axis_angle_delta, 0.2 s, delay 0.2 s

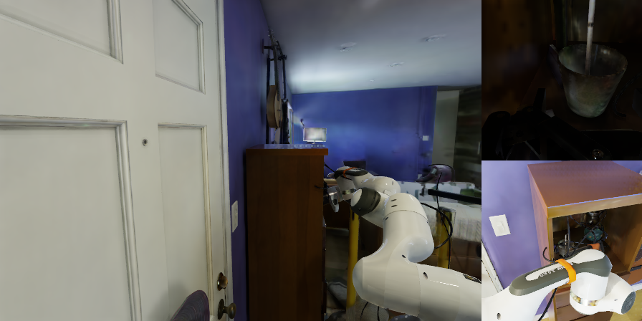R 652 446 -323, -41 87 -29, 91 42 -4, 87. Camera -625 97 100, 87 48 -13, 48 -88 -3

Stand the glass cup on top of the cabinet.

position: 0.1 2.0 0.7; rotation: 0.86 -0.38 -0.35 2.8; gripper: 8.8
